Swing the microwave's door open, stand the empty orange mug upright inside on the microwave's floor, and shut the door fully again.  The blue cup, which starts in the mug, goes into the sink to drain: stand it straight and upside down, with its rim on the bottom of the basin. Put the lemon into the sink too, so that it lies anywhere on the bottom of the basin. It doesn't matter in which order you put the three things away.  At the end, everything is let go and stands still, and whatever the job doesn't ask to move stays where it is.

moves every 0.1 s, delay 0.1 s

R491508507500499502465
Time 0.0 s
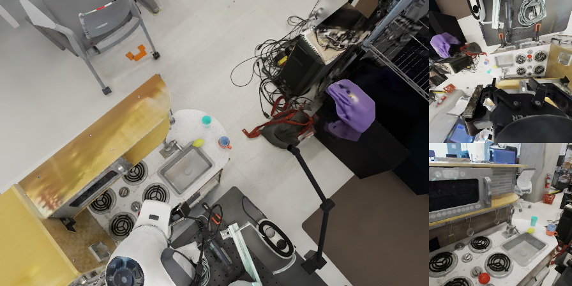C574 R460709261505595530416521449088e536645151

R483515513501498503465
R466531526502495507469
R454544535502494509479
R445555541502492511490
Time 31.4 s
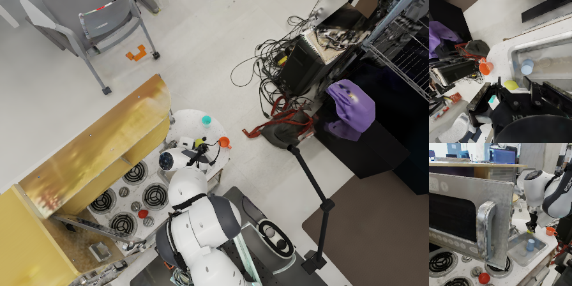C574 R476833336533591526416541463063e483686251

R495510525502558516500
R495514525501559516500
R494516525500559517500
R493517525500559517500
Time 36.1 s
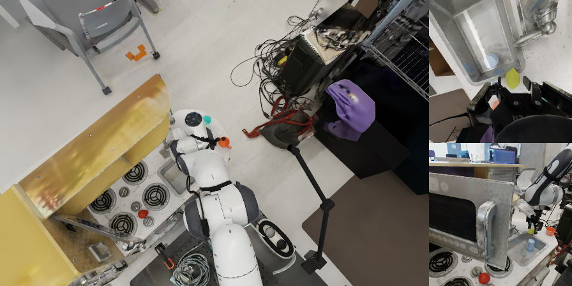C574 R473849350500600498461502592063e497711263

R498509510
R498509508502501500460
R498507507502501500460
R499504505502500500460
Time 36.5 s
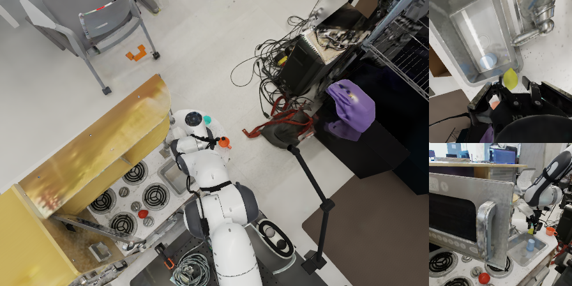C574 R472850352500600499462501592054e497713263

R499501503501500500460
R500499501500500500461
R501499499500500500465
R501499499500500500465
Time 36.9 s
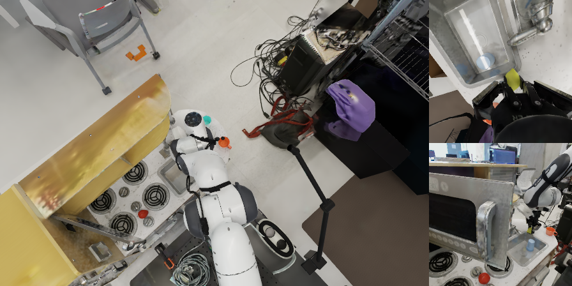C574 R472851353500600500462500592035e497714263

R501499498500500500465
R500499498
R500499498
R500499498
R500499498
R500487498
R500475498
R501456497
R501440495
R495436481499497499490
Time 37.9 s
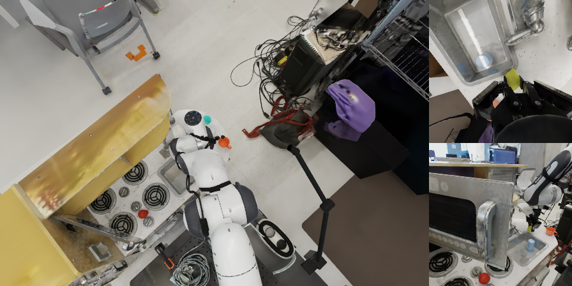C574 R471847355499600502462498592035e497711262

R490438465498493498490
R479456440499487497490
R500500500500500500490
R500500500
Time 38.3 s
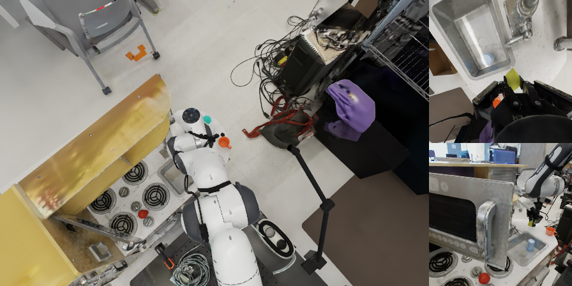C574 R471838353500600502461498592035e496703261

R505499505
R505499505
R502499504
R500499503
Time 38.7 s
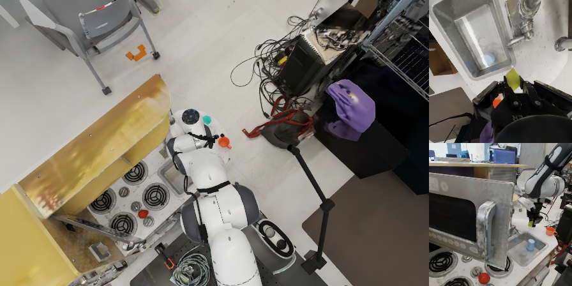C574 R471838353501600503462498592035e496702261

R499500502
hold
hold
hold
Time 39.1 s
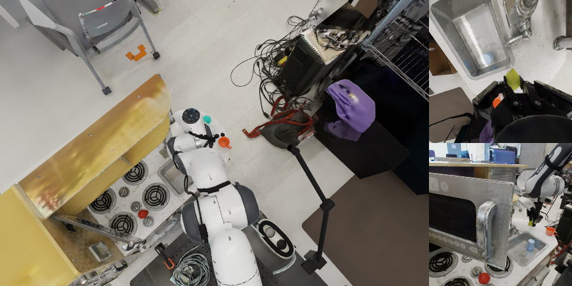C574 R471838354501600503462497592035e496702261

hold
hold
hold
hold
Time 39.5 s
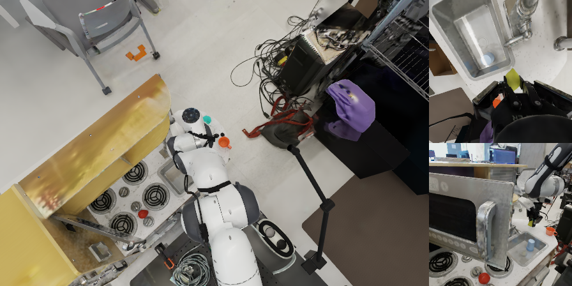C574 R471838354500600502462498593035e496703261

hold
R510501492500493500490
R519503484499486500490
R521505466498476500490
R520504452498469500490
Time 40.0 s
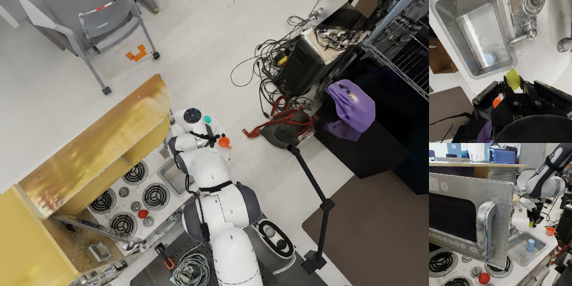C574 R473840352500600500456500590035e497702261

R493500438500467500490
R468494429501468500490
R446493425503471500490
R438493424504474499490
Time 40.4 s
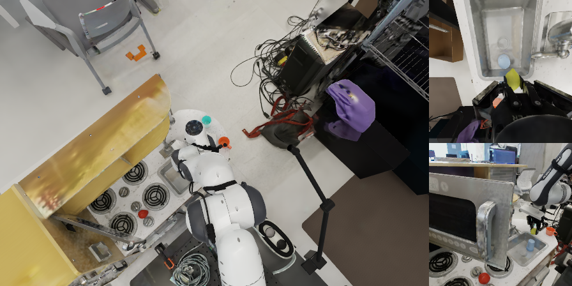C574 R470844338499600498433501574035e498698261

R442506432508479498490
R449519442511484497490
R472534462512489497490
R489545480512492497490
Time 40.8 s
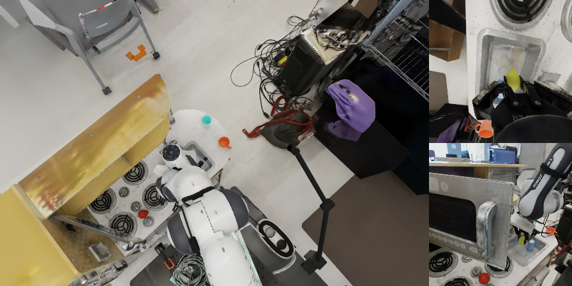C574 R450849319500600503419498558035e487695256

R502544495510495498490e470536494
R507540504508497499490
R505531509506498500490
R501524511505499500490
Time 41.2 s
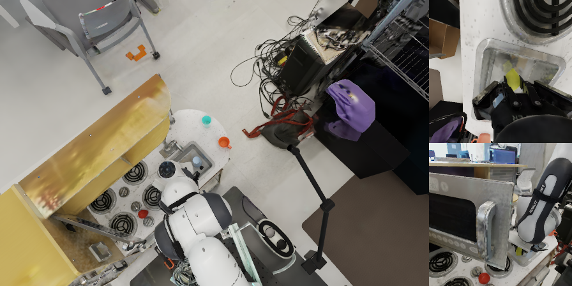C574 R449862313502600509416497554035e478703254

R498513510505500501490
R497506508504500501490
R497501506504500501490
R498499505504500501490
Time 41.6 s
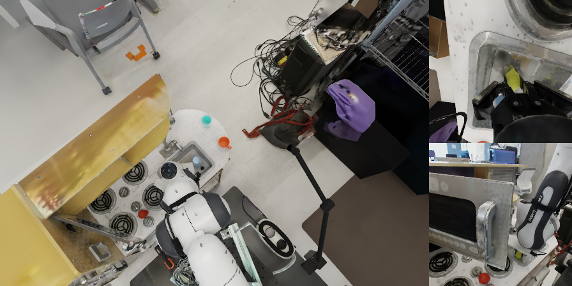C574 R449867314502599510415496553035e477709254

R498498505504500500490
R499498504503500500490
R499499502
hold
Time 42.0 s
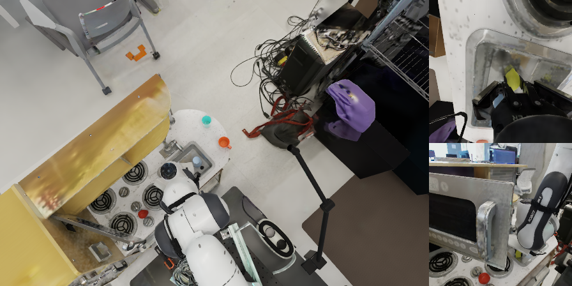C574 R449866316502599512415495553035e476709254

hold
hold
hold
hold
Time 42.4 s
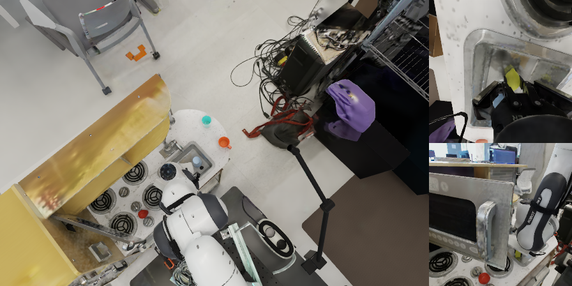C574 R448867316502599513415495553035e476709253

hold
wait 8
R500499500500500501523
R500499500500500501523
R500499499500500501523
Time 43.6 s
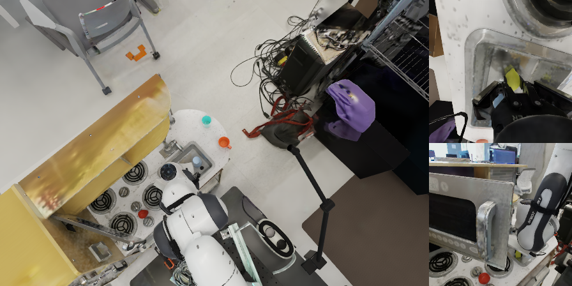C574 R449867316502599513415495553039e476709253

R500499499500500500515
R500499499500500500505
hold
hold
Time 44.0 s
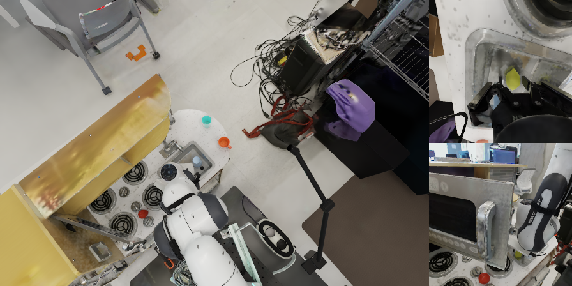C574 R449867316502599513416494553058e476709253

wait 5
R500486500
R500474500
R500450500
R502430500
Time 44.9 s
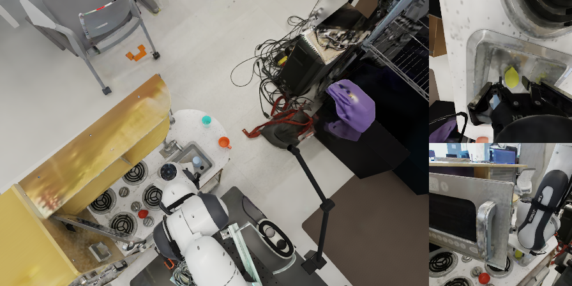C574 R448863316501599514416494553058e476706253

R517423507502505495530
R534422514504510490530
R557444526507518483526
R569465534509524479516
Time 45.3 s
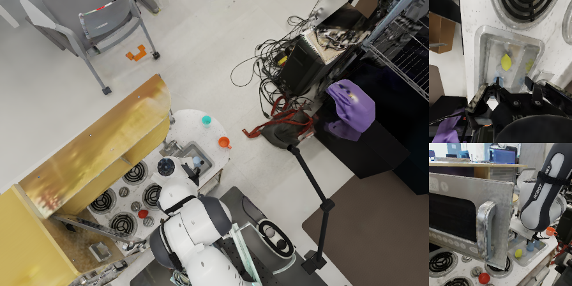C574 R453843322505598518419493558076e476691249

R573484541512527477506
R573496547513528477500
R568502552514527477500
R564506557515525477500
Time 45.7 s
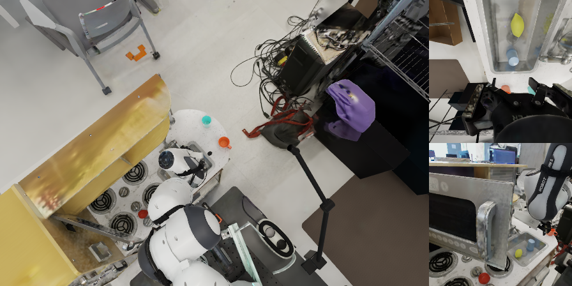C574 R476834331531592522438502579088e469689243

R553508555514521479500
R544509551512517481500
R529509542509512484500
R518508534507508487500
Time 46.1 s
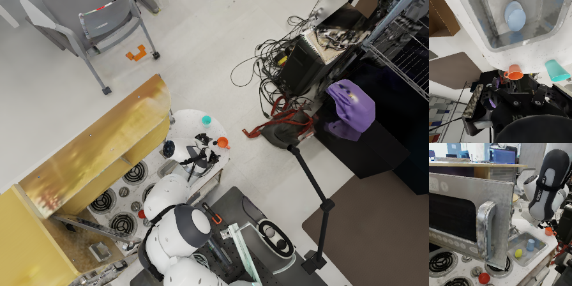C574 R496834343553582522460502591088e465700244

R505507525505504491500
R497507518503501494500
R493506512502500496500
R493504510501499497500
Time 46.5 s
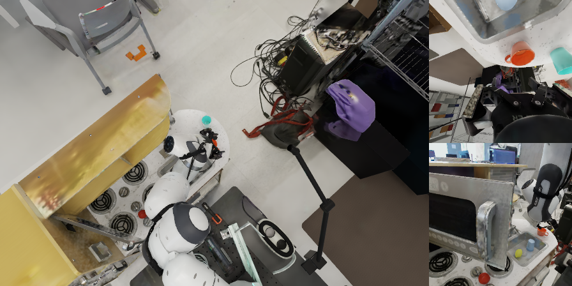C574 R500835348559577522465500594088e465707245

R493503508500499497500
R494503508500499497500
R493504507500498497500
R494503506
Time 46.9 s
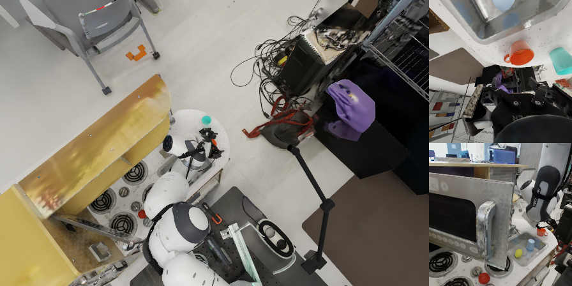C574 R500835349561577522466500594088e464709245

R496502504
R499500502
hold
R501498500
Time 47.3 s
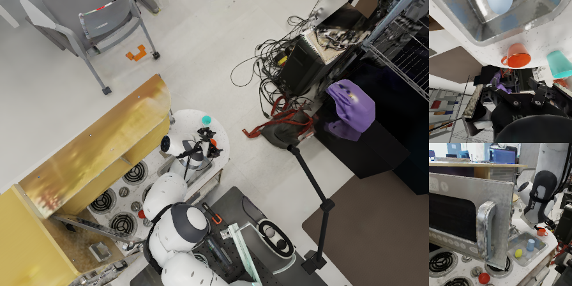C574 R498836350562575523464500593088e464712245

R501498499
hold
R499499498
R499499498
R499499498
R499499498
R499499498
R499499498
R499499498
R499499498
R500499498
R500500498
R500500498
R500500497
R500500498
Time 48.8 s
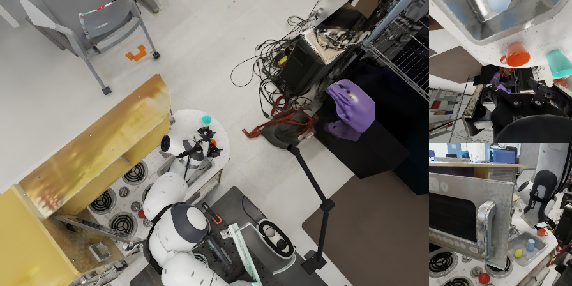C574 R498836351562575523464500593088e464712245

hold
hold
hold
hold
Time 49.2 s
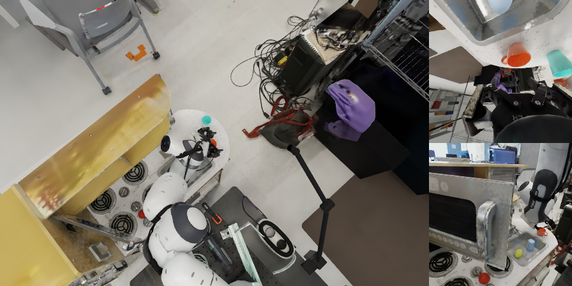C574 R498836350561575523465500594088e464711245

hold
R490502499500495501500
R480504498500490501500
R467509497500483502500
R460512496500479501500
R473521498500483500500
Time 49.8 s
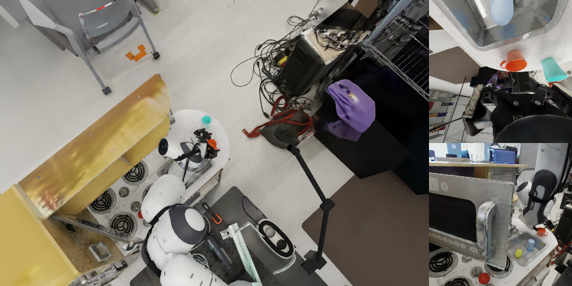C574 R492837349558577527457501590088e462711244

R489529502500489500500
R502529507501493500500
R508528512502494499500
R507522514502495499500
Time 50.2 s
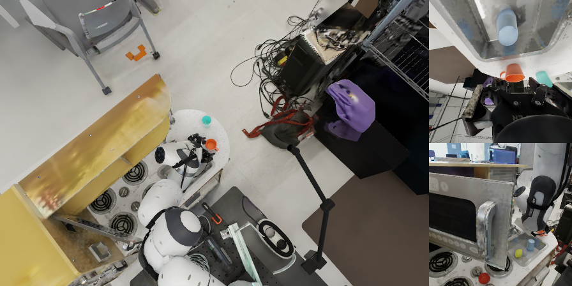C574 R487843346555578531449502586088e460713242

R502516515503496499500
R499511515503496500500
R497508514503496500500
R498507513503496500500
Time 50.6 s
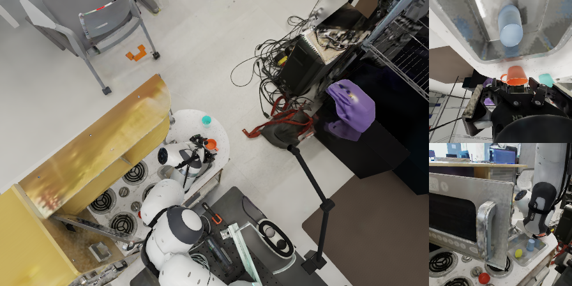C574 R489846347555578531449502586088e461715243

R499508512502496500500
R500507510502497499460
R501506508502498499460
R501503505501499499460
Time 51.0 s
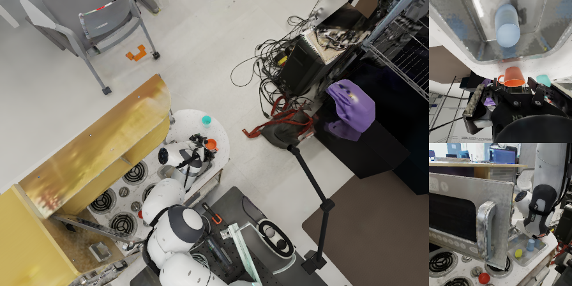C574 R488847349554578533446501584078e462717243

R500500503501500500460
R500498501501500500460
R500498500501501500460
R501498499501501500460
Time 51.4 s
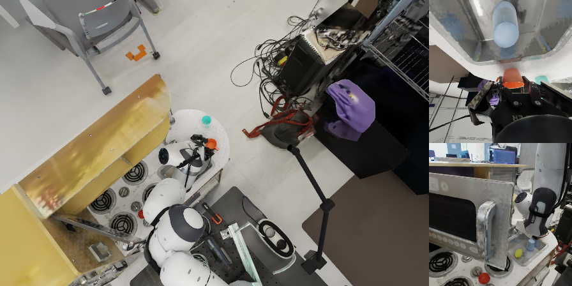C574 R488848350554577534445501584057e462719244

R501498498501501500460
R500499498
R500499498
R500499498
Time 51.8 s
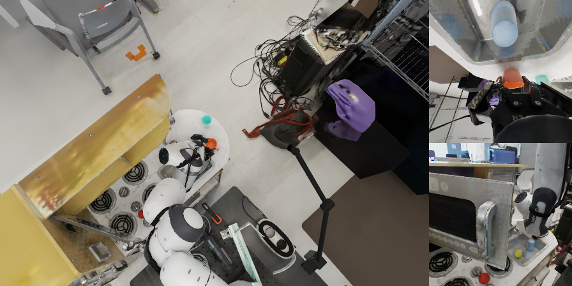C574 R488848350554577535446500584057e462719244

R500499498
R499486497
R498473496
R492449490497496500490
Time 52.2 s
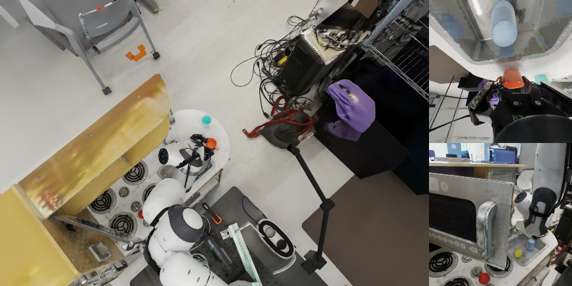C574 R488847351554576535446499584057e461717243

R486429482495492502490
R478426468489480504490
R473431454483469505490
R472443443478462506490
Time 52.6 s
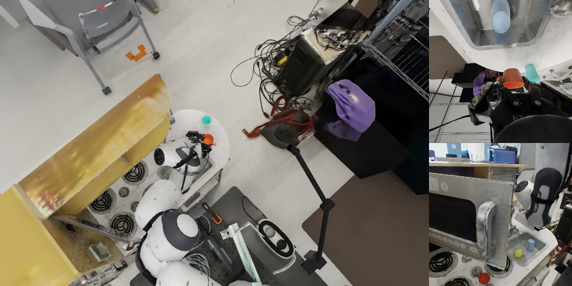C574 R483831351549576541435500576057e460705239

R472452438477459506490
R470456437476457507490
R468455441477456507490
R466452445478455507490
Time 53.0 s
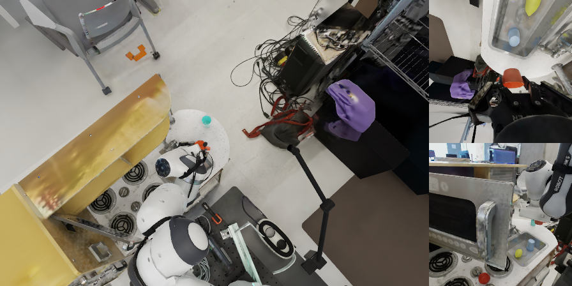C574 R475820337530586541411510544057e466682236

R465448449481454508490
R461444451484453508490
R458443452487452508490
R452443452493452507490
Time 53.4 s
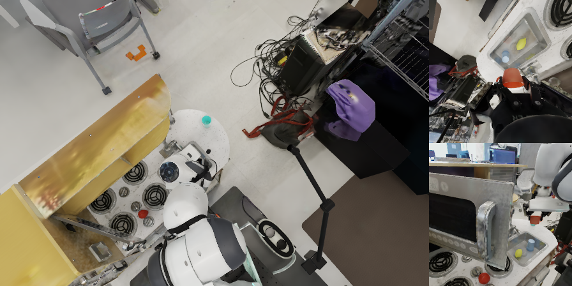C574 R462810323506595531400507498057e485665236

R448445451496452507490
R442449451501454507490
R438453453505456509490
R435457457509460510490
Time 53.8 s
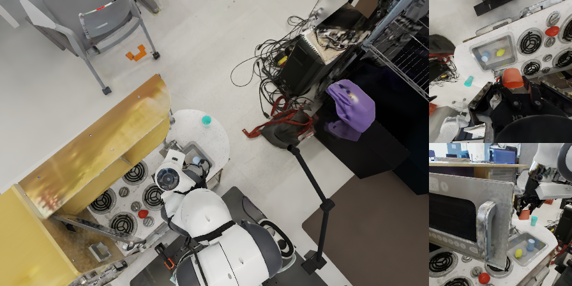C574 R442797308483596524412497452057e500655233

R434461461512464511490
R434464465514467511490
R434465469515469511490
R443469476514473510490
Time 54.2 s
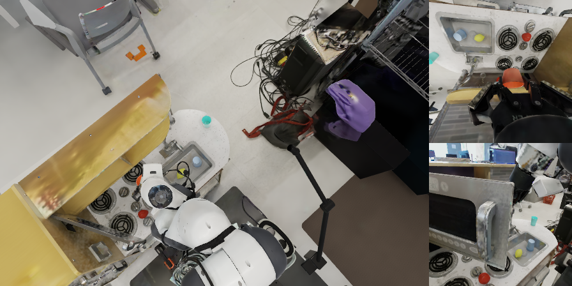C574 R418787293462590523437493423057e502653231

R449472482513476509490
R463479490510482507490
R473484497508486505490
R484489506506492503490
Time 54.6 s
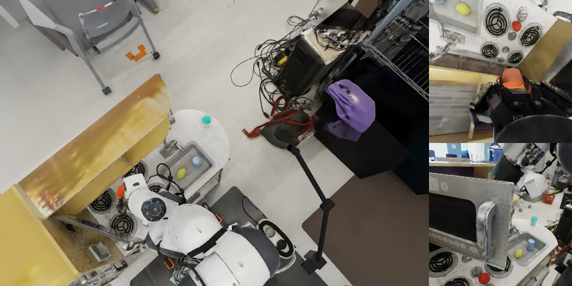C574 R403781283449583521457496410057e499653230

R491492512505495502490
R495493515504498501490
R497493515504498501490
R497493515504499501490
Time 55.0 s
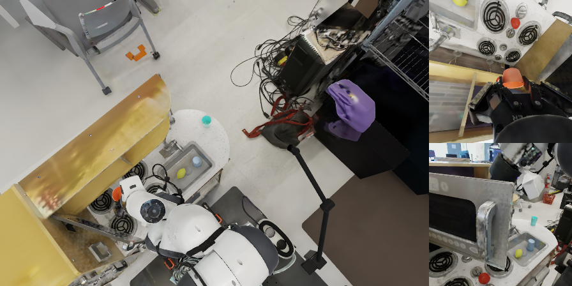C574 R401780282447582520461497408057e499653231

R497493515504499501490
R498495514503500501490
R499497510
R499499505
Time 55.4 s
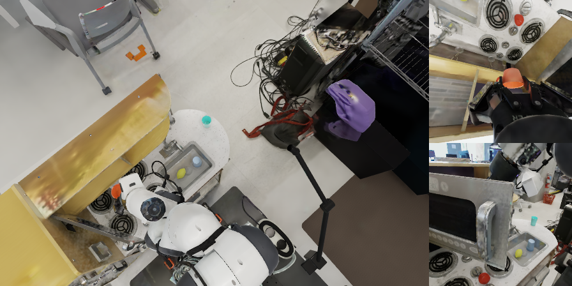C574 R400778285446581522462500407057e499653231

hold
hold
hold
hold
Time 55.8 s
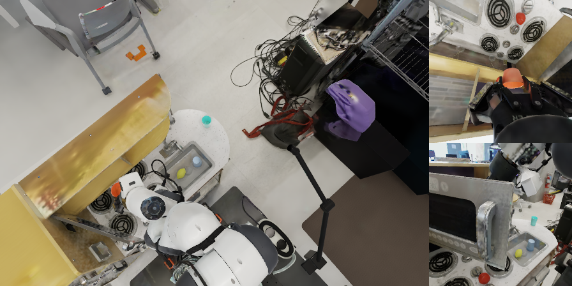C574 R400778286446581522462500407057e499654231

hold
hold
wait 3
R492501505501500501490
R483502511501500502490
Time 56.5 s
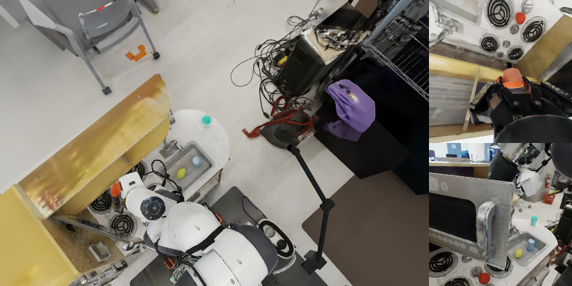C574 R400778286446581522462500408057e498654231

R469505521502499504490
R457507529502499506490
R452510533503499508490
R451512534502500508490
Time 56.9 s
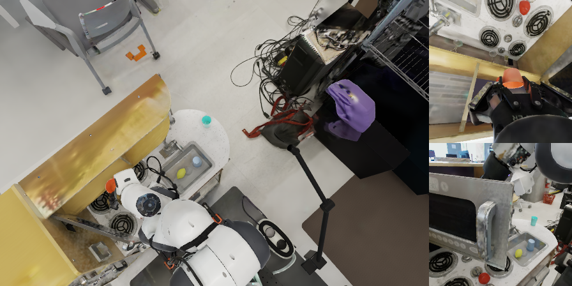C574 R393778290443578524462501408057e495657234

R458514529502500506490
R465514524501500505490
R474514519501500503490
R480513516
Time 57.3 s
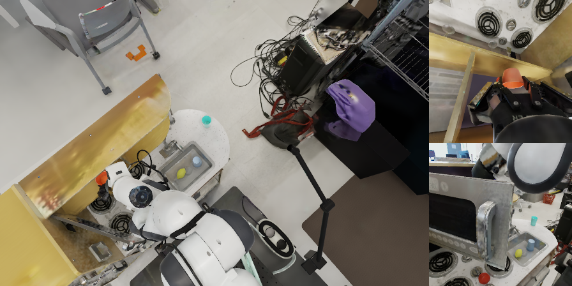C574 R382781298438575525462500408057e489665240

R484513513
R486512511
R490509508
R493506506
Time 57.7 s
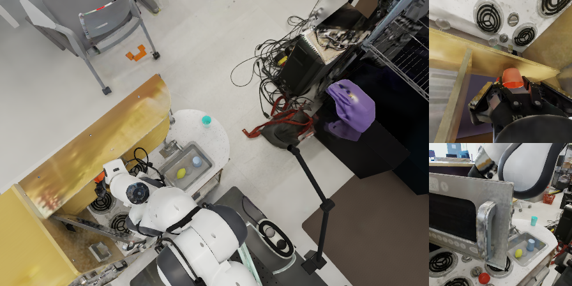C574 R378784301438574526462500408057e486670242

R496504504
R497503503
R498502502
R499502501
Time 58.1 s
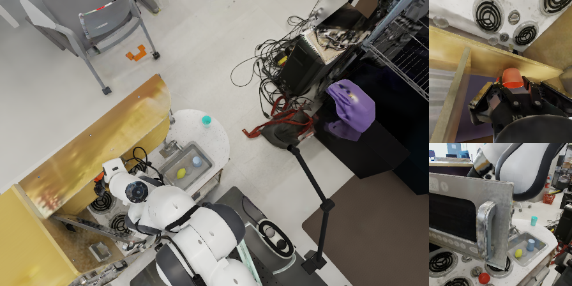C574 R376785302437573526462500408057e485672243

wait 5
R501502500
R501504500
R501504500
R500503499
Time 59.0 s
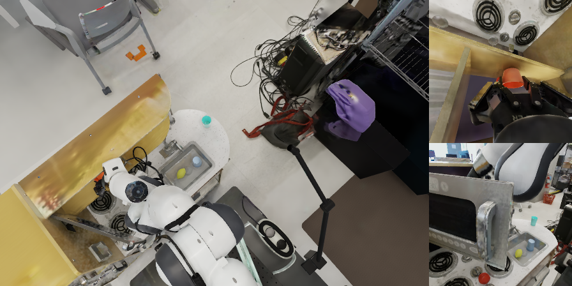C574 R376786302437573526462500408057e485672243

R500502500500500500522
R499501500500500500522
R499500500500500500522
R500500500500500500514
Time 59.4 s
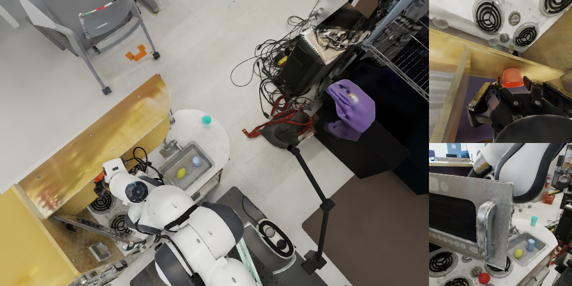C574 R376786302438574526462500408069e484673243

R500500500500500500505
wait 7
R512498495498501497500
R523495489497503494500
R547490478493507487500
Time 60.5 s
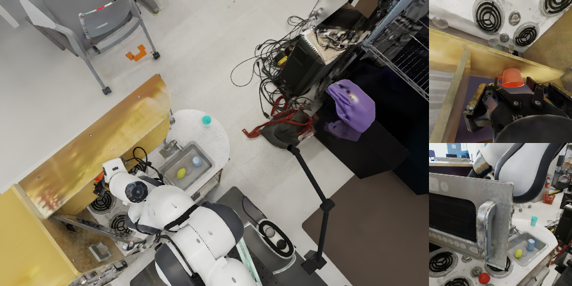C574 R377787302438574526462500408079e485672243

R569482467491510482500
R578463455488517480500
R580448446487523480500
R569432438487531482500
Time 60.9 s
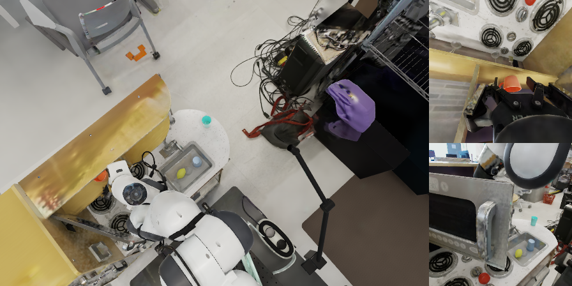C574 R389784296451584524453498412079e490662235

R559422434488536484500
R551418433490539486500
R548416435491540487500
R544421435493540488500
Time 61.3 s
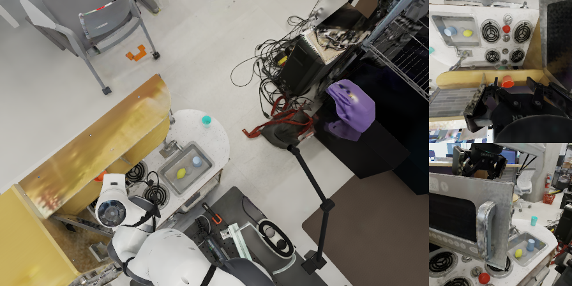C574 R400764280471593523427494432079e498644210

R539426434494539490500
R527443426497535493460
R517457420499531495460
R507475415501525496460
